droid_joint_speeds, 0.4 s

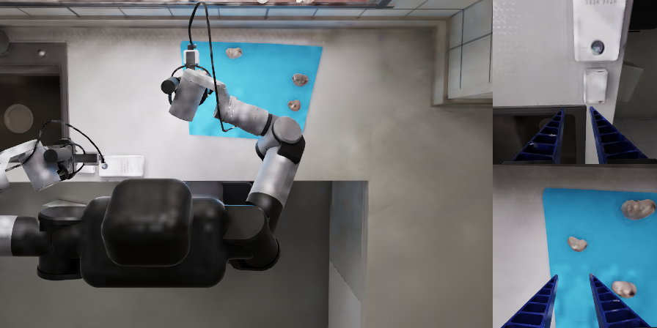R joints -58 -30 49 -101 -44 96 -26, 395 -60 91, 28 3 -96, 5 -100 -2, 45. L joints -16 104 -49 -144 58 56 115, 159 336 86, 0 0 -100, -100 0 0, 36. Camera 234 -191 1417, -7 -2 -100, 0 -100 2

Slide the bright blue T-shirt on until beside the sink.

[0.54, -0.94, -0.32, -0.89, 0.32, -0.27, 0.18, 0.57, 0.00, 0.00, 0.00, 0.00, 0.00, 0.00, 0.00, 0.65]
